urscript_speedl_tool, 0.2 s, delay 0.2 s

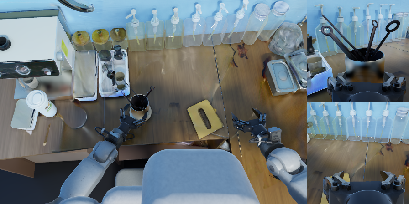R 354 1092 388, -20 58 79, 97 1 24, 89. L -83 1235 465, 47 25 85, 87 1 -48, 88. Camera 1312, -1 93 37, 100 1 0

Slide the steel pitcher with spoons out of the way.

speedl(in_tool([0.000, 0.000, 0.000, 0.00, 0.00, 0.00]), a=5) # right
rq_move(0) # right
speedl(in_tool([0.002, 0.000, 0.000, 0.00, 0.00, 0.00]), a=5) # left
rq_move(0) # left
